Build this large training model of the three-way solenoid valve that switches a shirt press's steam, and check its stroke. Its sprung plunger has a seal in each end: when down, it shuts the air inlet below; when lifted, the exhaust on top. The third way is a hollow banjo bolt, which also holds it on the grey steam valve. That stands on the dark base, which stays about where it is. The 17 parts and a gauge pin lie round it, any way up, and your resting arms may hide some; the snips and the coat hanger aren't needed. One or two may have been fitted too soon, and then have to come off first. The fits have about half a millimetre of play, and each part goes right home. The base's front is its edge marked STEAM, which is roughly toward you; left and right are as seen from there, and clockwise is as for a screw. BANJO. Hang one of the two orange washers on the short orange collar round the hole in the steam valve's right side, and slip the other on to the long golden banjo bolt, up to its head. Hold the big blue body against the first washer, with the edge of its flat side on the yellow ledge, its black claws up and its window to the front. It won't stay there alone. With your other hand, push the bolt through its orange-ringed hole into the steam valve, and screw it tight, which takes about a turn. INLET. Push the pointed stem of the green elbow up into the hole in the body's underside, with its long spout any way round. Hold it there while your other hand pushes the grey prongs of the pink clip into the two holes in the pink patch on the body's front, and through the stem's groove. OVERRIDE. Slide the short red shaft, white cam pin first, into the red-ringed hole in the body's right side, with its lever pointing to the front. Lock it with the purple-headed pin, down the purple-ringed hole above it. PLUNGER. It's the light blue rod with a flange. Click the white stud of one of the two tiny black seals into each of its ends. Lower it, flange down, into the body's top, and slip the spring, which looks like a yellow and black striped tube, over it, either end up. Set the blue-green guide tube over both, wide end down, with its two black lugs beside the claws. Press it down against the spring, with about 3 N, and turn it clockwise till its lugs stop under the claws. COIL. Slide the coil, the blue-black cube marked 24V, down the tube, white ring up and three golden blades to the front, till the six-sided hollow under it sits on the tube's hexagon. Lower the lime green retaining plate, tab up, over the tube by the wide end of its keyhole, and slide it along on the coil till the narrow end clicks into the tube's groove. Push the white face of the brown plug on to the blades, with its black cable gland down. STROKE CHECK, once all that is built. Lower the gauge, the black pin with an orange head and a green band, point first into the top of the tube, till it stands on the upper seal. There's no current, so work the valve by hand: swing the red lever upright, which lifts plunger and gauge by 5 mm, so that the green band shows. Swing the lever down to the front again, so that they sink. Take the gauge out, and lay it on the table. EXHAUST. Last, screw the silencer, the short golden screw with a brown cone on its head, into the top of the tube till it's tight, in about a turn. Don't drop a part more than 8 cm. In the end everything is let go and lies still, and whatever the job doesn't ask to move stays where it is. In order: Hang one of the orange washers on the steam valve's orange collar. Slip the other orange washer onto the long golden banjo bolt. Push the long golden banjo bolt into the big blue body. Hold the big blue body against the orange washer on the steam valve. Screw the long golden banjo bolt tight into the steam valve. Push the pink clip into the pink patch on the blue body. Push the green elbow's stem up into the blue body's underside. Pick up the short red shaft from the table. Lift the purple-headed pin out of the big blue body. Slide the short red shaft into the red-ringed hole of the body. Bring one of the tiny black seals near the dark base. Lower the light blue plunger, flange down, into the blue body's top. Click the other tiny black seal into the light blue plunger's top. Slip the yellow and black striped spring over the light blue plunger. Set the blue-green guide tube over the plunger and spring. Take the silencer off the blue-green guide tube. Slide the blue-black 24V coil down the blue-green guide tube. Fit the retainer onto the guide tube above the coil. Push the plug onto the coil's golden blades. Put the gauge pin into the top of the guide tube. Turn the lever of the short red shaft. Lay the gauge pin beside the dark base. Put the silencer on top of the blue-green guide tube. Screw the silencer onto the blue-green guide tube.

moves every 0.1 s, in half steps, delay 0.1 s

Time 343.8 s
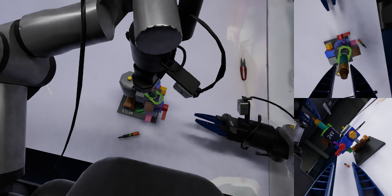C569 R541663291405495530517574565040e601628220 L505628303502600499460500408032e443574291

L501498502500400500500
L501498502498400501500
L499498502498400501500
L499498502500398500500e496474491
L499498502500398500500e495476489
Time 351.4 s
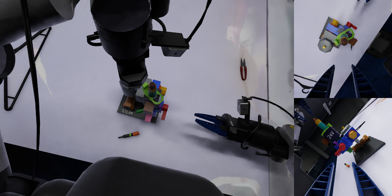C569 R541663291405495530517574565040e601628220 L492613301502600499526499403038e432561285

hold
hold
hold
hold
hold
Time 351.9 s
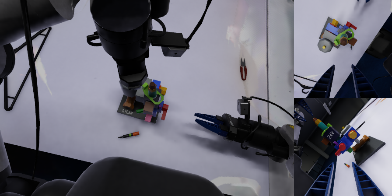C569 R541663291405495530517574565040e601628220 L492613301502600499526499403038e432561285

hold
hold
hold
hold
hold
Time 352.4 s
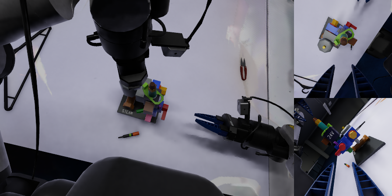C569 R541663291405495530517574565040e601628220 L492613301502600499526499403038e432561285

done
